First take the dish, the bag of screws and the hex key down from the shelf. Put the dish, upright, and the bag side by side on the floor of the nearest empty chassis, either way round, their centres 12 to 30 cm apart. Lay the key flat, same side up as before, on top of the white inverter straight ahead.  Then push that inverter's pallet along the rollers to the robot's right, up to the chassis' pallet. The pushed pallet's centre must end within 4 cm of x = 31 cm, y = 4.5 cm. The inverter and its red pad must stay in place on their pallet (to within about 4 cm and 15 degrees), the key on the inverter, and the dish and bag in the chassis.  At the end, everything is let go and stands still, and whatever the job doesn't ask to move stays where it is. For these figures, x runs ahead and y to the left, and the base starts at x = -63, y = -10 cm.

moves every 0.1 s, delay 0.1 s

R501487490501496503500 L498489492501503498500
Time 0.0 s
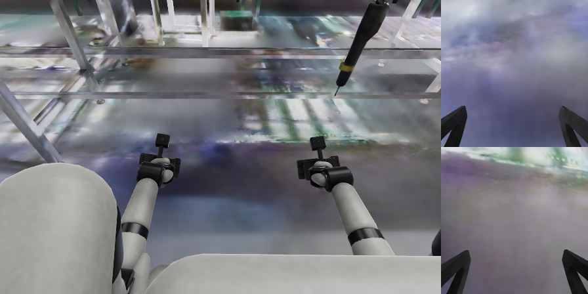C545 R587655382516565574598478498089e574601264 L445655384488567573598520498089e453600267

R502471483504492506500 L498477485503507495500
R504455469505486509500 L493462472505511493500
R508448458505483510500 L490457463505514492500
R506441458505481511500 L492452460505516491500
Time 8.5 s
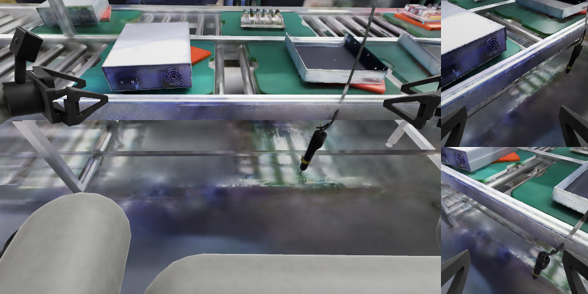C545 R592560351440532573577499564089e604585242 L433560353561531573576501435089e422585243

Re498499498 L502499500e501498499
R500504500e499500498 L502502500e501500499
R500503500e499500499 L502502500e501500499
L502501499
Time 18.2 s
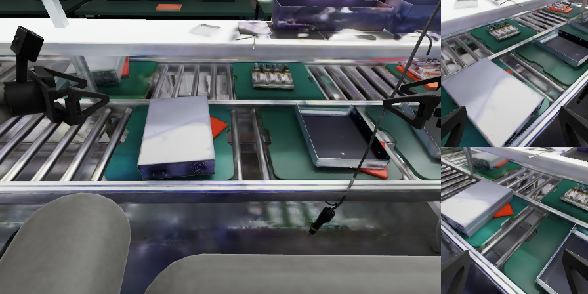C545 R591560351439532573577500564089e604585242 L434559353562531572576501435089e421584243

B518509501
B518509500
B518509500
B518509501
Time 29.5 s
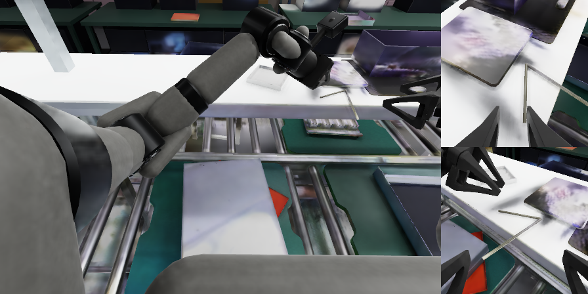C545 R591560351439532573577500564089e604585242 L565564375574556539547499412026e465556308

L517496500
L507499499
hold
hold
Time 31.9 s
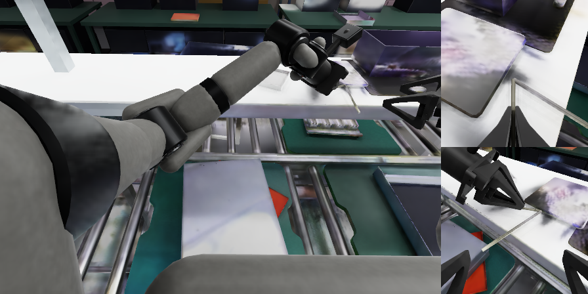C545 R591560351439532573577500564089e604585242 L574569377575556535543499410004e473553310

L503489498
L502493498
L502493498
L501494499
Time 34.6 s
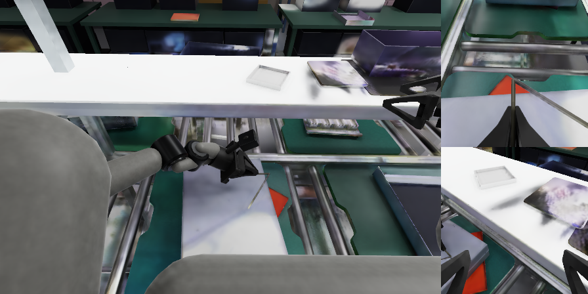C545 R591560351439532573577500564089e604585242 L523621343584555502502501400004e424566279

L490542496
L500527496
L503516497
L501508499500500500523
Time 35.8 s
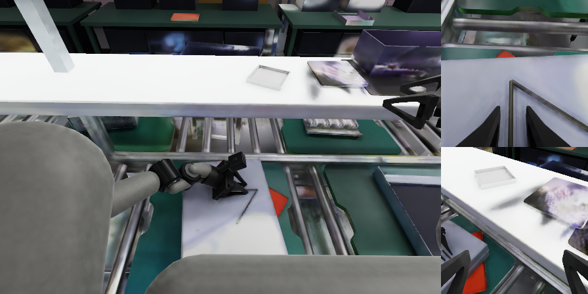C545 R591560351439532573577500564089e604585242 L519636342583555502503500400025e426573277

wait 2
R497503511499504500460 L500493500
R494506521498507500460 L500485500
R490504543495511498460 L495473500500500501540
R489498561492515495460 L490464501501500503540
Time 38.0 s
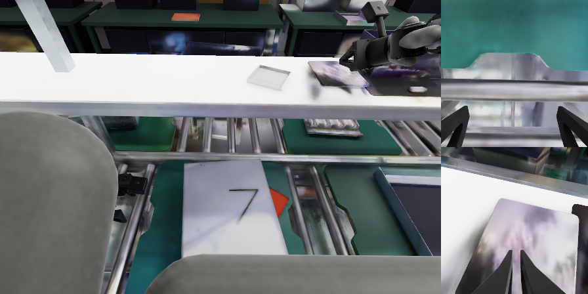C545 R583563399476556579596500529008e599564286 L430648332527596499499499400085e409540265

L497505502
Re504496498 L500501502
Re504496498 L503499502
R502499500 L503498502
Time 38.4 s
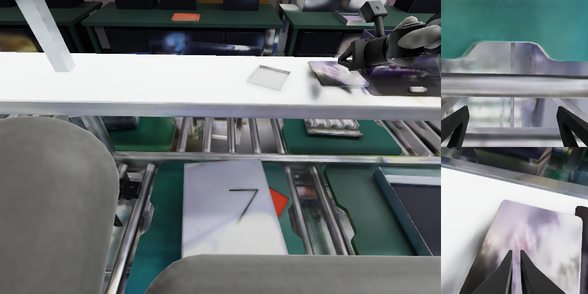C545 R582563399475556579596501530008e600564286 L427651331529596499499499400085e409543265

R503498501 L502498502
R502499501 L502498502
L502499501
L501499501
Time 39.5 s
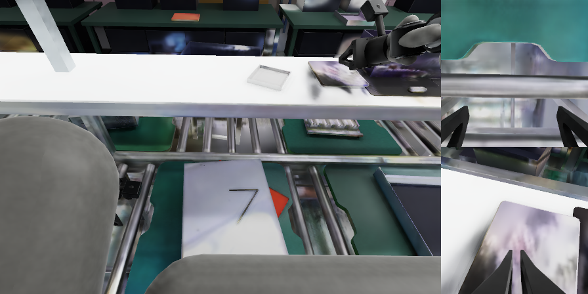C545 R583562400476555580596500529008e600563286 L427651331529596499499499400085e409543265

R500525516
R498524509
R497519503
R496518500
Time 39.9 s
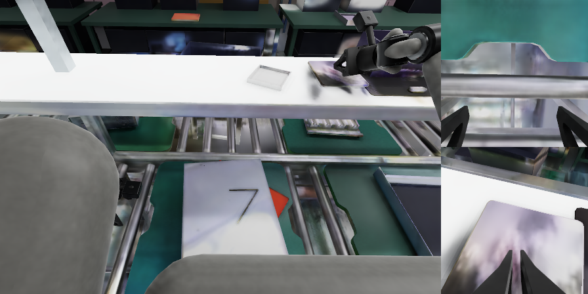C545 R584570405477555580596499528008e599563287 L427651331529596499499500400085e409543265

R498514499
R497509499
R497508489
R497508479
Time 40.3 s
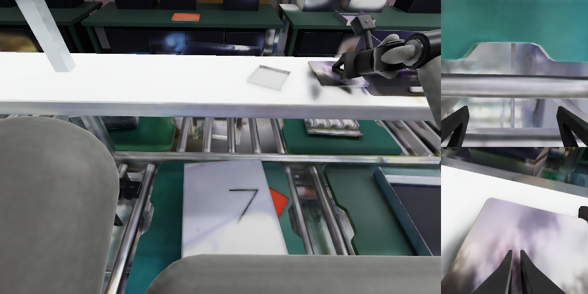C545 R584571406477554581596498528008e599565286 L427651331529596499499500400085e409543265

R497512473
R501512473
R502512473
R501512473
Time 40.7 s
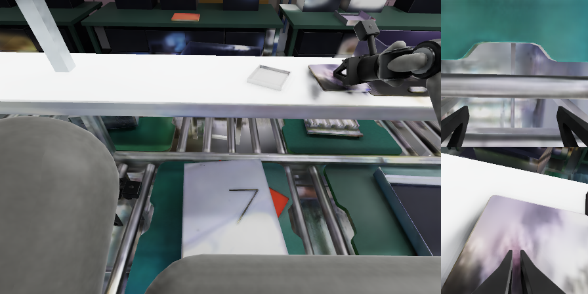C545 R582572397475553581595499530008e601570281 L427651331529596499499500400085e409543265

R501512473
R500511473
R500511472
R500511472
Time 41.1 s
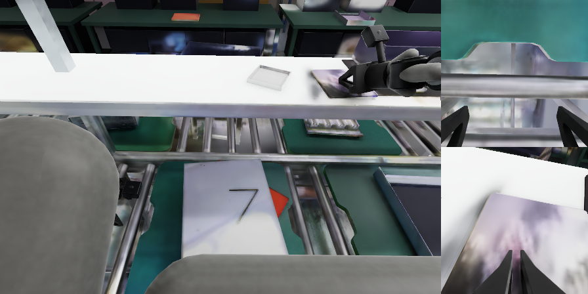C545 R582572387476553581596499529008e602575274 L427651331529596499499500400085e409543265

R500511472
R500511473
R500511473
R500510473
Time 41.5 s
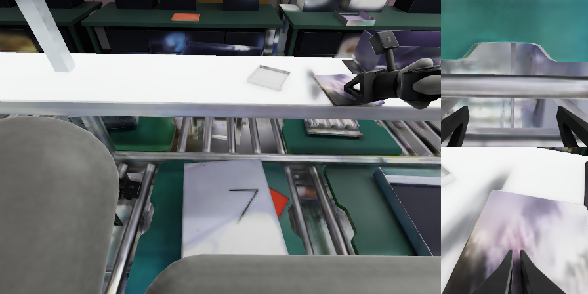C545 R582572378476553581596499530008e603579268 L427651331529596499499500400085e409543265

R499510475e506504480
R499509478e507501480
R501508486
R500509493
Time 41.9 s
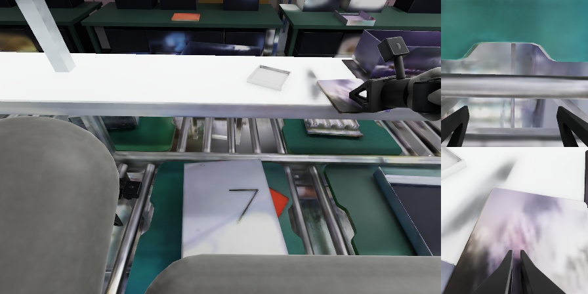C545 R582572370475553581596499529008e604581263 L427651331529596499499500400085e409543265

R500493496
R500478497
R499474498
R501471501e504486512
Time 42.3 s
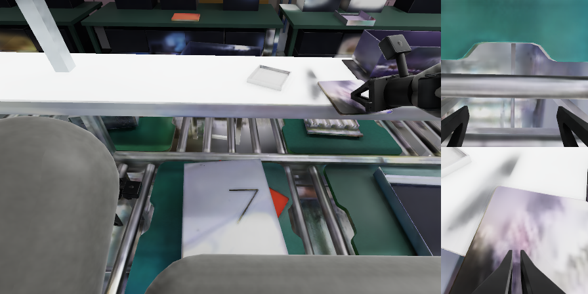C545 R582569368475556579595500530008e604580264 L427651331529596499499500400085e409543265

R500486500e505491504
R502496500
hold
hold
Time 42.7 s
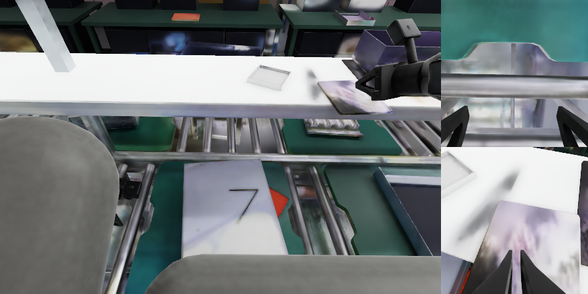C545 R582563368475556579595500530008e605577267 L427651331529596499499500400085e409543265

hold
hold
R507500496502497495538
R514499492505494491538
R523502485507491484524
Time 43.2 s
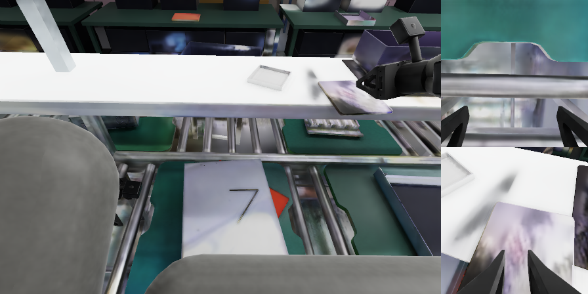C545 R584562368475554581595496532031e608574263 L427651331529596499499500400085e409543265

R525507481507488480506e525475445
R527510480506486478500e515482446
R524514480505485478500
R523516480506486479500
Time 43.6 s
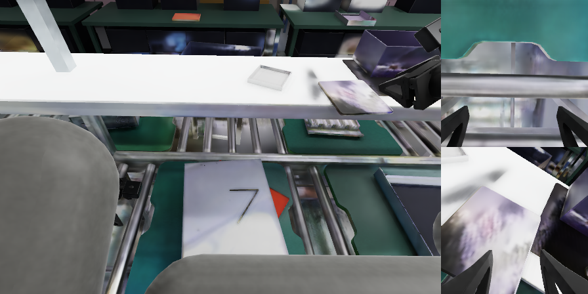C545 R595559362476548584583465544046e616567244 L427651331529596499499500400085e409543265

R524516480506487480500
R516516483507488481500
R511515485508489482500
R503515488511492484500
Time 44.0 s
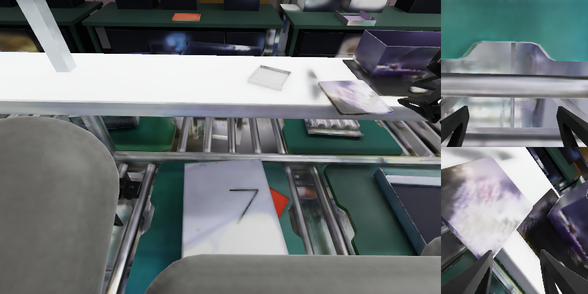C545 R602562356474545586558437551046e613571230 L427651331529596499499500400085e409543265

R502512491514496486500
R497511493516497487500
R493513494516496486500
R488515494516495486500
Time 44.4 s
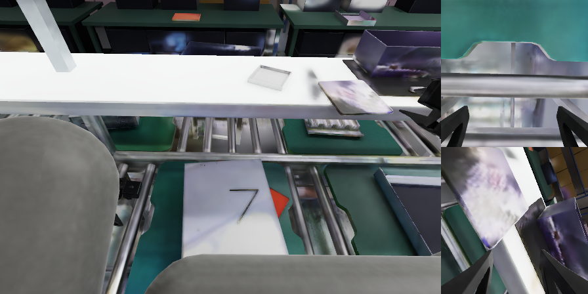C545 R603565353476531592538416538046e609575222 L427651331529596499499500400085e409543265

R487515495515495486500e488513490
R487515495515496486500e488516494
R487511495517496487500
R487505496517496487500
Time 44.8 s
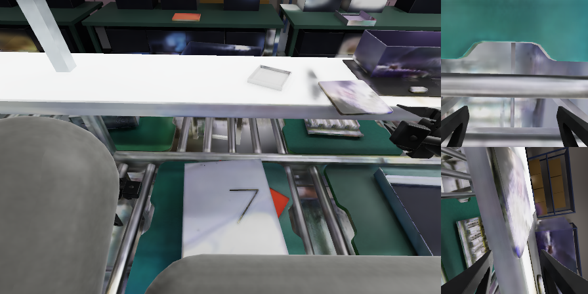C545 R598572351474516595517404520046e605579218 L427651331529596499499500400085e409543265

R487509497514496488500
R490511497509497492500e491512501
R494506498506498494500e488515502
R499499500504500498500
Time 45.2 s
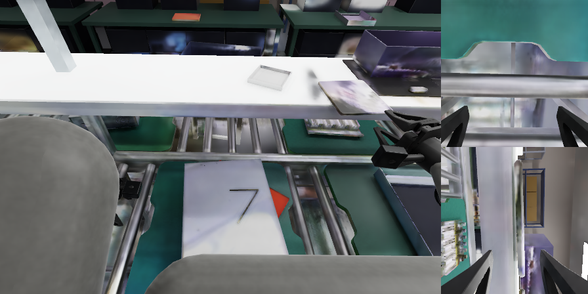C545 R592576350470503595501400503046e604580218 L427651331529596499499500400085e409543265

R501496500
R500496500
hold
hold
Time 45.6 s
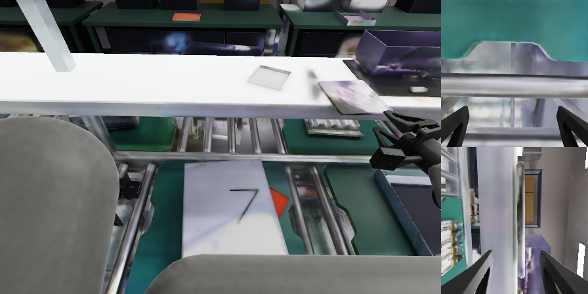C545 R592575350470501595500400501046e603582219 L427651331529596499499500400085e409543265

R497497510500500500494
R493494520500500500494
R492495525500500499487
R492495524501500499490e508499524
R495497520501500499495e504501520
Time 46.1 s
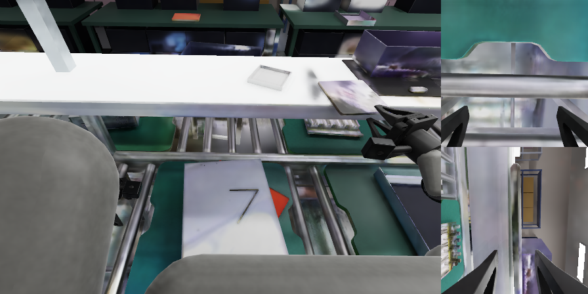C545 R589574357469501595500400501033e605582224 L427651331529596499499500400085e409543265

R496496516
R500497509500501500470
R500499503500500500470
R501500501499500500485
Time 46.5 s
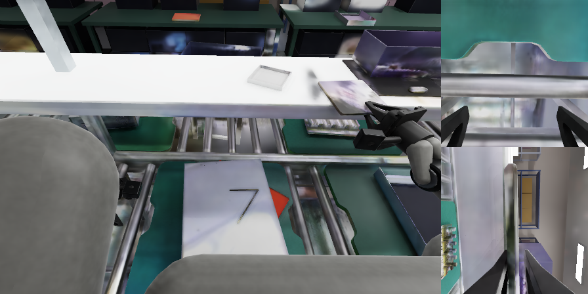C545 R588573362469500595500400500010e607582230 L427651331529596499499500400085e409543265

hold
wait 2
R500490497
R500481494
R500480493
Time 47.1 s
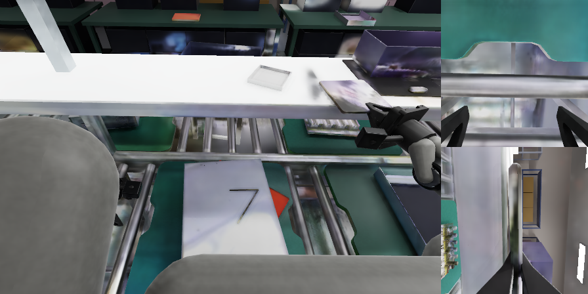C545 R589572362470501595500400501004e607582230 L427651331529596499499500400085e409543265

R497484493
R499493496
R499497498
hold
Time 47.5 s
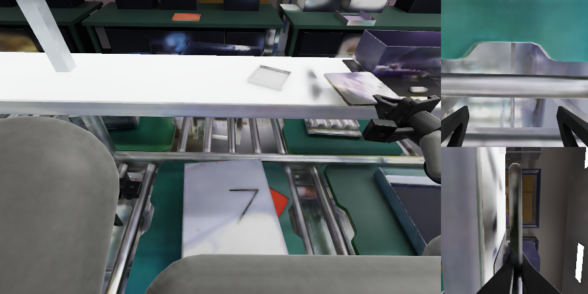C545 R589566360470501595499400501004e606582228 L427651331529596499499500400085e409543265

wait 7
R516498493500505500497
R531496486499511500497
R551496478497517500497
R560498473495521501497
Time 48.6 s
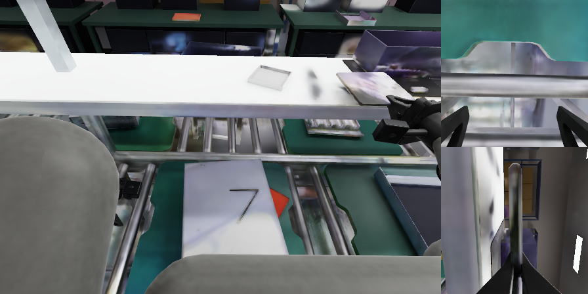C545 R597565356479502598499400502004e603584224 L427651331529596499499500400085e409543265

R568496471496523502497
R566497470496522502497e473516487
R567496470496523501497e476516494
R570493470497524500497
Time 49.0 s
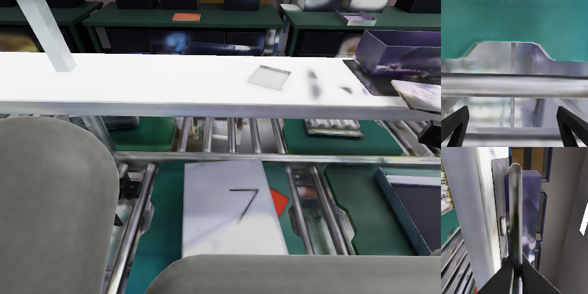C545 R622564344509509599502400509004e594588216 L427651331529596499499500400085e409543265

R569492470497524500497
R568496469496524500497
R561512469496525503497e487510506
R554524469496526505497e484514508
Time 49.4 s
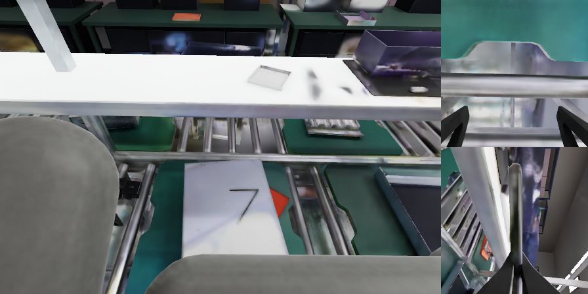C545 R649562331541514590506401513004e589591215 L428651331529596499499500400085e409543265

R538544471496526509497
R526554473496525511497
R517562476497524512497
R517563474497524511497e480514510
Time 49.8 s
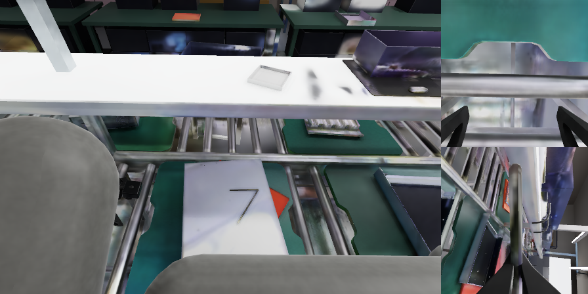C545 R664581319568526568524404512004e582597217 L428651331529596499499500400085e409543265

R517564474496524511497e481515515
R518562474497524511497
R517560476497524511497
R516560478497524511497
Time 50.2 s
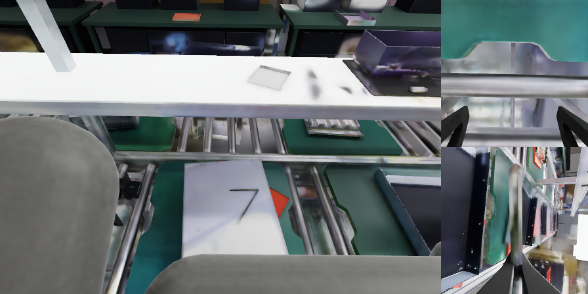C545 R670609308581543540544410506004e576602222 L428651331529596499499500400085e409543265

R515554486498516507497
R513547493499508502497
R509540498
R506534502
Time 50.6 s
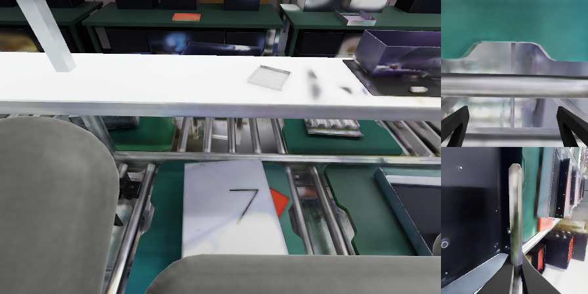C545 R676632301583552521553415498004e574605231 L428651331529596499499500400085e409543265

R503525505
R502514506
R496510505501499501533
R489514505501499506533
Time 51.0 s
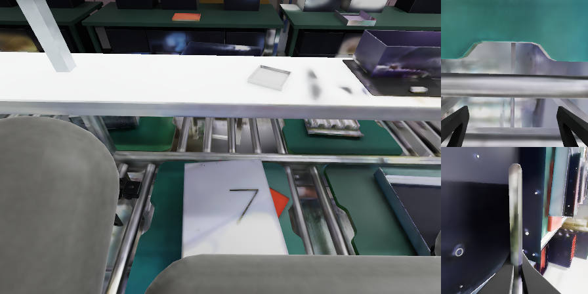C545 R677642300583552521554416498007e573605234 L428651331529596499499500400085e409543265

R485519503500500508525
R484521501500500509506
R484520500500500509500
R485518500500500509500
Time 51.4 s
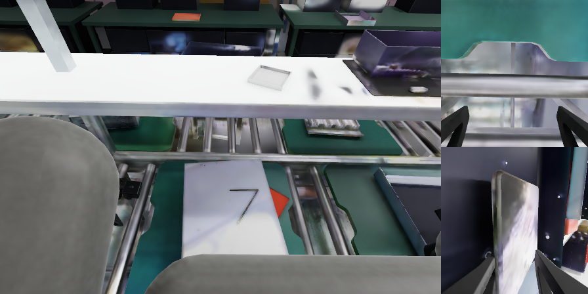C545 R673649302577560522562421497035e571606235 L428651331529596499499500400085e409543265

R484508500500499506500
R483497501
R485489501
R486489499
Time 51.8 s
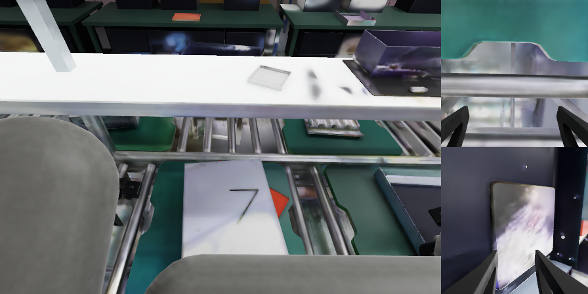C545 R667650303573564524567426496036e569606233 L428651331529596499499500400085e409543265

R487477498
R486467498
R487461500
R488461500e514493485
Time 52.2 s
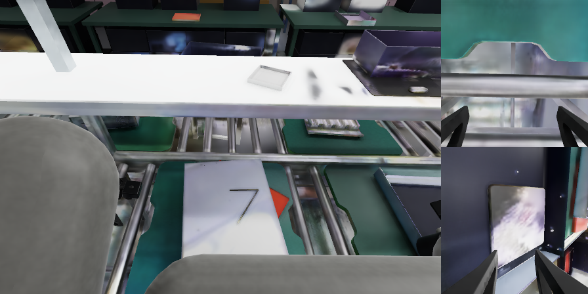C545 R661639302572565523568427495036e569606229 L428651331529596499499500400085e409543265

R491472500e514494489
R494481500
R497492499
R498500498
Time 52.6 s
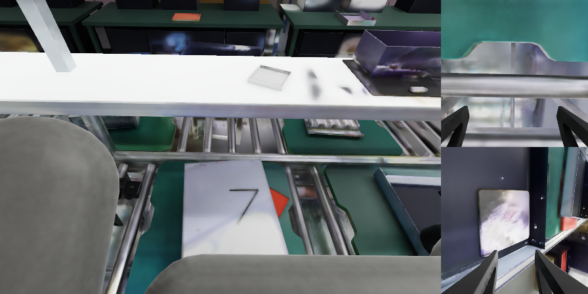C545 R658628303572565524567426496036e572604225 L428651331529596499499500400085e409543265

hold
hold
hold
R495488509502497504494
R491476518505494509494
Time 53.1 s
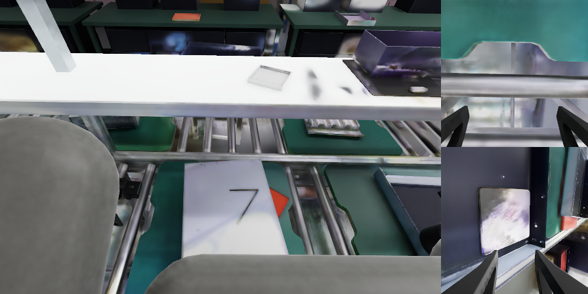C545 R657628303571566524569427497035e573604225 L428651331529596499499500400085e409543265

R488456530509490514500
R485446538512488518500
R482439544514487519500
R481441544514487519500
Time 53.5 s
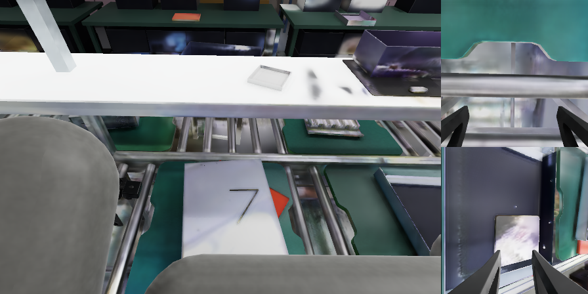C545 R651613314550576541584445499030e580602229 L428651331529596499499500400085e409543265

R482441543513487519500
R482439543513486519500
R483439543514486520500
R483440541514487520500e535470533
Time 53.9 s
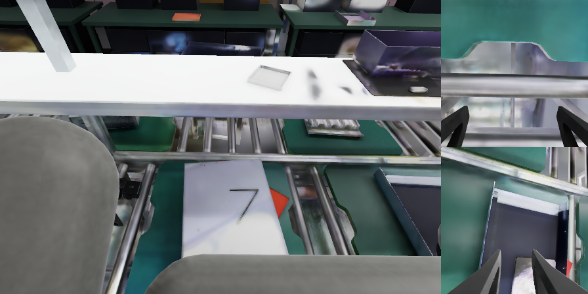C545 R643590331518577562595470509030e590596242 L428651331529596499499500400085e409543265

R480442540514488520500e533468530
R480442538513488518500
R467453536509486514500
R454466533505485509500
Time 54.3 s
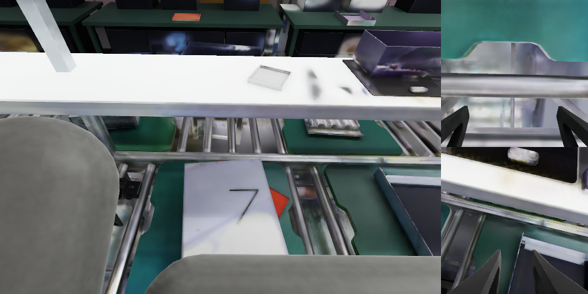C545 R635569346486565575597495523030e600587255 L428651331529596499499500400085e409543265

R441481528502484503500
R438490523500486500500e509487507
R436494522499486499500e510485507
R440496521499487498500
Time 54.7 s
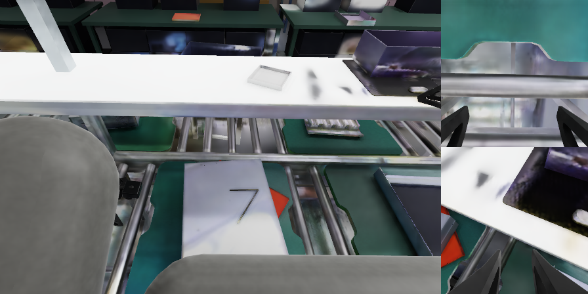C545 R610564357466562570590501544030e603582261 L427651331529596499499500400085e409543265

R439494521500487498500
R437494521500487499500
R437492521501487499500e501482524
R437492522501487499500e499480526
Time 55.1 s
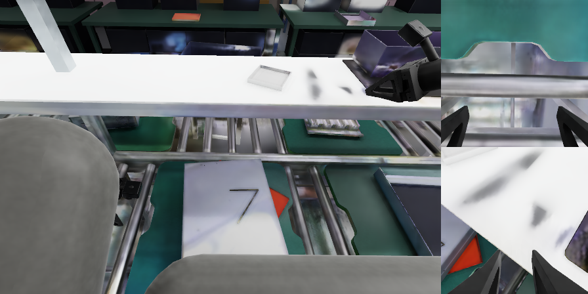C545 R584565366454565560579501561030e604577269 L427651331529596499499500400085e409543265

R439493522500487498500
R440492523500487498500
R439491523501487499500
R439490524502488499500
